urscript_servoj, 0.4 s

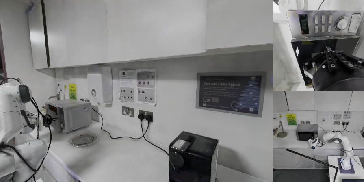R joints 88 27 -15 -108 -97 116 45, 621 -390 138, 13 -98 -12, -2 12 -99, 0. Camera -760 80 555, 63 -77 -13, -78 -63 -1
servoj([1.5327, 0.4637, -0.2647, -1.8822, -1.6904, 2.0196, 0.7930])
rq_move(255)

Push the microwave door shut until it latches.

servoj([1.4954, 0.5180, -0.2841, -1.8078, -1.6946, 2.0517, 0.7799])
